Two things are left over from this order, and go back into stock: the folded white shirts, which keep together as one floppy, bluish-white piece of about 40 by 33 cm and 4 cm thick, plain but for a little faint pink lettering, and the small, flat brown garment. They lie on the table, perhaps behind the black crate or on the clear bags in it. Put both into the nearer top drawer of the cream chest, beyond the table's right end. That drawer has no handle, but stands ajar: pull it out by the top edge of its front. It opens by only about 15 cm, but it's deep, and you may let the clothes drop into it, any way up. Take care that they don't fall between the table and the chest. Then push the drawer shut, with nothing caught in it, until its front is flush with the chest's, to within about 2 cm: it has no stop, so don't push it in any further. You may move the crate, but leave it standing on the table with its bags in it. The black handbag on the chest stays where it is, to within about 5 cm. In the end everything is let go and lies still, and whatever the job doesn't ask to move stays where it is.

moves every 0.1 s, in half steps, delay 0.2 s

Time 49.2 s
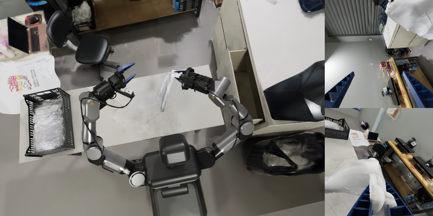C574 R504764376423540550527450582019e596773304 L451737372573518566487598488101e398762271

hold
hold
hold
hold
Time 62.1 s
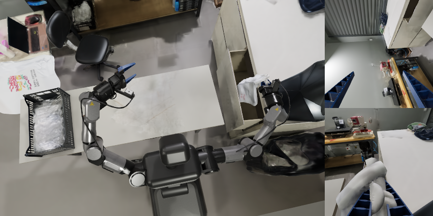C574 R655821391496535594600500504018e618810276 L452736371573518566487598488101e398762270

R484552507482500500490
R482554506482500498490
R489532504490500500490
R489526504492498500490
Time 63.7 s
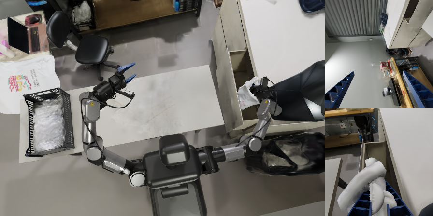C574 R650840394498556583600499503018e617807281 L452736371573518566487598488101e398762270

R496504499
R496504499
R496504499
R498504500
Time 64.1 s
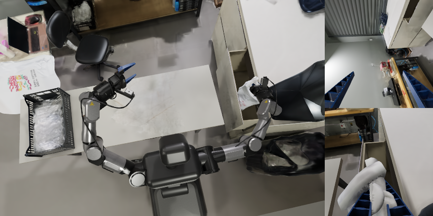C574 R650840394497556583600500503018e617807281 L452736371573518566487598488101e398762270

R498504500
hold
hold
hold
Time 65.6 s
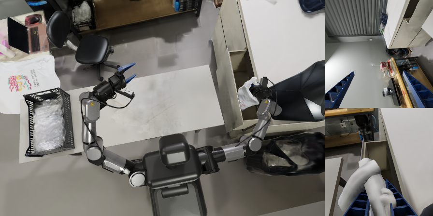C574 R649840394496556583600501504046e617808281 L452736371573518566487598488101e398762270

R507502497500500498507
R505504497
R502504498
hold
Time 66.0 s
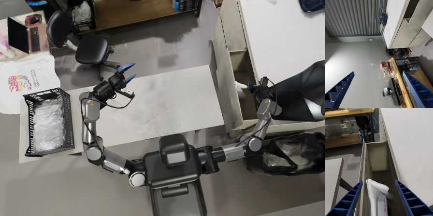C574 R649840394496556583600500504067e617808281 L452736371573518566487598488101e398762270

hold
hold
hold
hold
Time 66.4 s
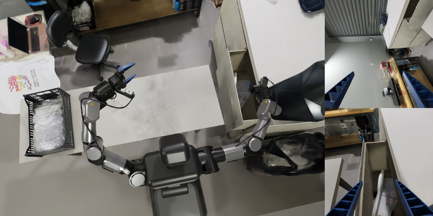C574 R649840394497556583600500504067e617808281 L452736371573518566487598488101e398762270

hold
hold
hold
hold
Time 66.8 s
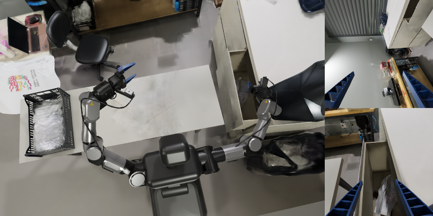C574 R649840394497556583600500504067e617808281 L452736371573518566487598488101e398762270

hold
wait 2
R472510496494500488500
R445522491489500477500
R440528486487496475500
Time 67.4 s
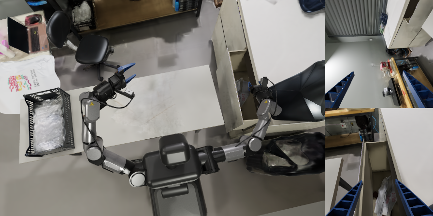C574 R648841394499556583600498502067e617807279 L452736371573518566487598488101e398762270

R442534485487496475500
R440534486486498472500
R439528488487496476500
R439528488489496477500
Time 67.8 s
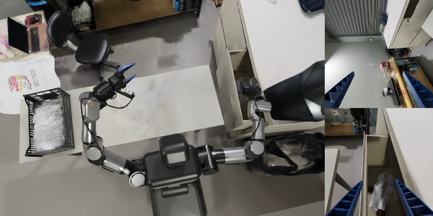C574 R636846392510562578598480503067e619802273 L452736371573518566487598488101e398762270

R437530488488498473500
R439530490487496476500
R441532489487496476500
R439536488486498472500
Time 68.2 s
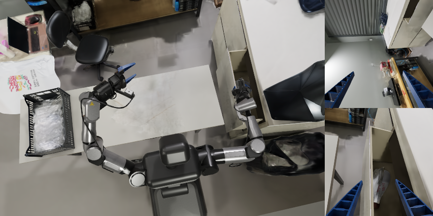C574 R625851390520565573593464507067e617793276 L452736371573518566487598488101e398762270

R445530491489496475500
R464536494488494473500
R473566486483496467500
R473574484483496474500
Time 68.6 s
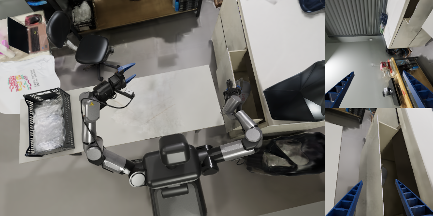C574 R615855390531565570586449508067e610780287 L452736371573518566487598488101e398762270

R489576485486498480500
R504576493488500481500
R510586492488500481500
R506560491492500488500
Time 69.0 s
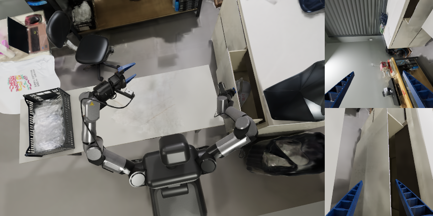C574 R612869388541564565576437515067e602778300 L452736371573518566487598488101e398762270

R509556490492502490500
R513560497493502486500
R521556497494500490500
R532540495495500495500
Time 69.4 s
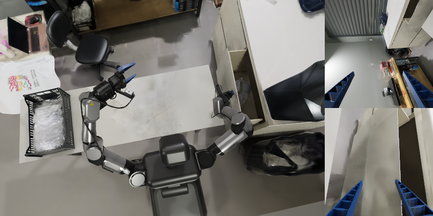C574 R614880388548563562569430518067e601786305 L452736371573518566487598488101e398762270

R533518499
R523510499e518520486
R519506498e521520482
R524506495
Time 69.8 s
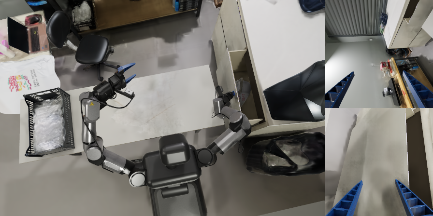C574 R619885389548563561567429520067e601791307 L452736371573518566487598488101e398762270

R527504498
R531502501
R549500499
R566498499e519512478
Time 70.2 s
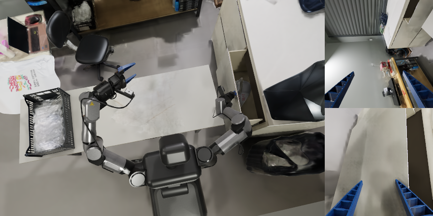C574 R622886389547564561568430521066e603793304 L452736371573518566487598488101e398762270

R577496497501506496500e522516476
R577498493500506498500
R573498494
R568500497
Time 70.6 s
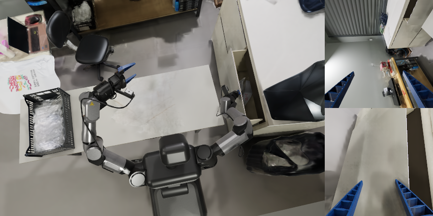C574 R632886391547563562568430521066e605795302 L452736371573518566487598488101e398762270

R564502498
R562502498
R562502498
R562502498
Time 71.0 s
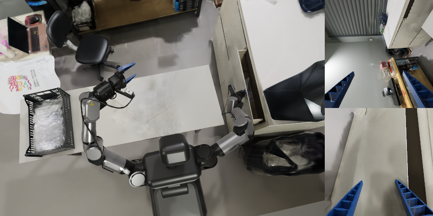C574 R643885391547563561568430520066e606796301 L452736371573518566487598488101e398762270

R563500496e505520495
R561500495e505520497
R550502495
R540502495
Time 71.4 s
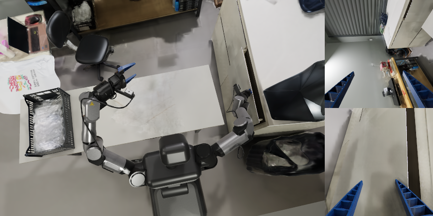C574 R654885392547563561568430521066e607798301 L452736371573518566487598488101e398762270

R534502495
R529504498
R517504496
R510502494
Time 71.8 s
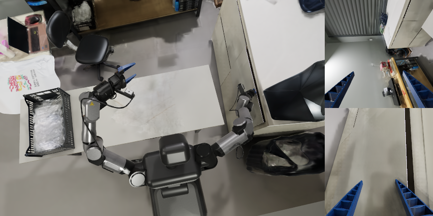C574 R660885393548563561568429520066e606800301 L452736371573518566487598488101e398762270

R483494492
R459488493
R443474497502500502507
R445464500502500502507
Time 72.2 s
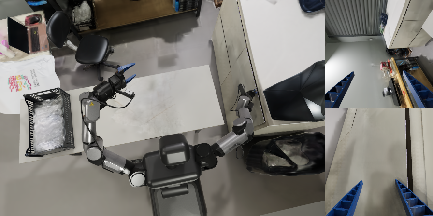C574 R658884391549563560567428520066e607798300 L452736371573518566487598488101e398762270

R449438499502500500517
R445422500502500502514
R445412500502500502522
R443410499502500502516
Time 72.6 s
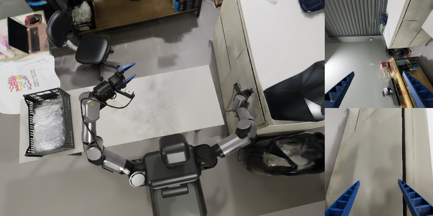C574 R648873390549563560567429520085e609791295 L452736371573518566487598488101e398762270

R463444502503500503508
R485480505
hold
hold
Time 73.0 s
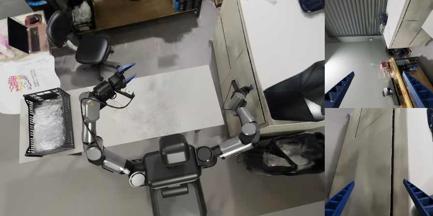C574 R641861390549563561568429519099e611786291 L452736371573518566487598488101e398762270

hold
hold
hold
hold
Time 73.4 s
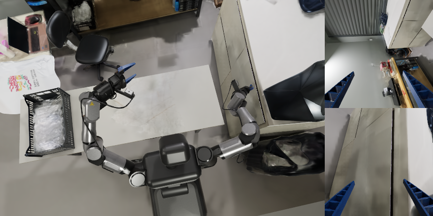C574 R641861390549563561568429519099e611786291 L452736371573518566487598488101e398762270

hold
hold
hold
hold
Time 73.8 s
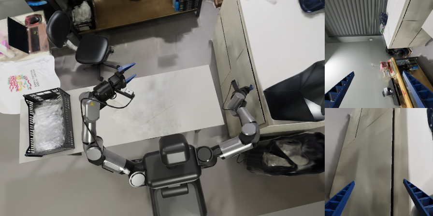C574 R641862390549563561568429519099e611786291 L452736371573518566487598488101e398762270

hold
hold
hold
hold
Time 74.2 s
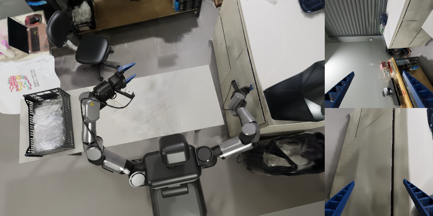C574 R641862390549563561568429519099e611786291 L452736371573518566487598488101e398762270

done
